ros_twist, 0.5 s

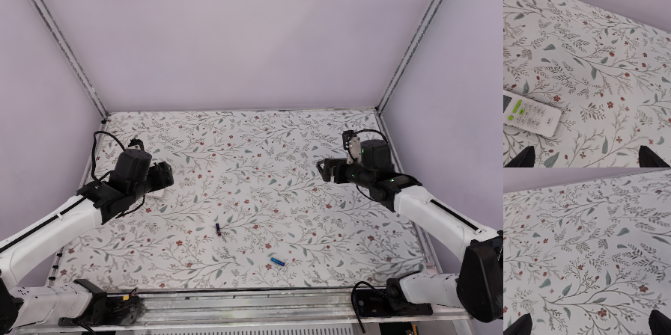R 368 -267 164, 71 35 -62, 21 -94 -28, 91. L 341 259 178, 73 -8 -67, 12 -96 25, 80. Camera -116 -2 889, 55 -2 -83, -3 -100 1

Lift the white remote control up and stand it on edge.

right_twist: {linear: {x: 0.000, y: 0.000, z: 0.000}, angular: {x: 0.00, y: 0.00, z: 0.00}}
right_gripper: {position: 0.091}
left_twist: {linear: {x: 0.007, y: 0.065, z: -0.101}, angular: {x: -0.38, y: 0.79, z: 0.82}}
left_gripper: {position: 0.080}
